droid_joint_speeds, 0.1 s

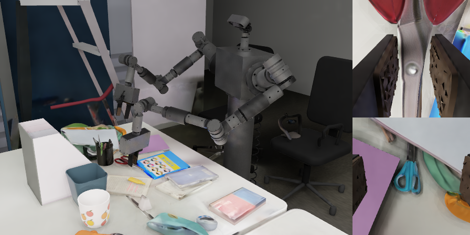R joints 143 -87 -87 -84 29 111 3, 558 -217 165, 27 13 -95, 45 -89 1, 60. L joints 27 96 -53 -58 -50 82 8, 584 101 33, 10 -18 -98, -88 -47 0, 19. Camera 934 1675 846, -32 -88 -34, -94 34 0

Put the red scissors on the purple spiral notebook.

[0.00, 0.00, 0.00, 0.00, 0.00, 0.00, 0.00, 0.23, 0.00, -0.06, -0.03, -0.13, -0.02, 0.10, -0.04, 1.00]
